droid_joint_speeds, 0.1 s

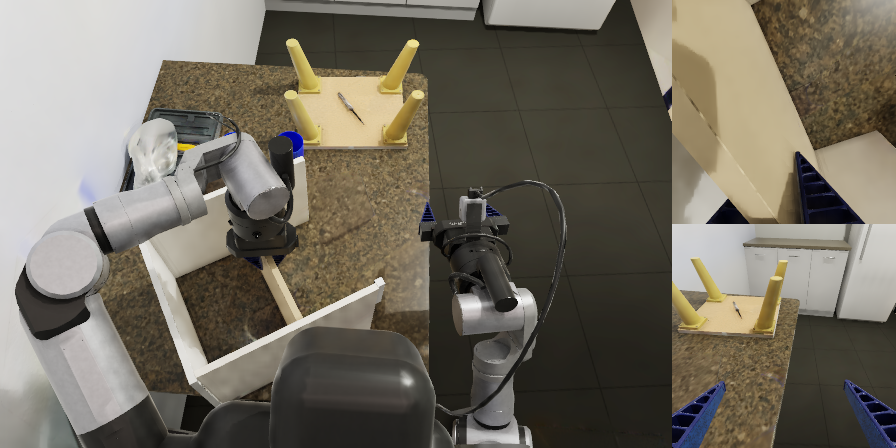R joints -23 -15 -8 -130 -16 72 -88, 534 -227 180, 95 13 -28, 14 -99 3, 103. L joints 59 159 86 -92 120 85 26, 376 133 179, 0 1 -100, 15 -99 -1, 22. Camera -22 -12 1051, 49 2 -87, 6 -100 1

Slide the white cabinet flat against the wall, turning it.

[0.00, 0.00, 0.00, 0.00, 0.00, 0.00, 0.00, 0.00, 0.06, -0.05, 0.08, -0.01, -0.07, 0.08, 0.73, 0.85]
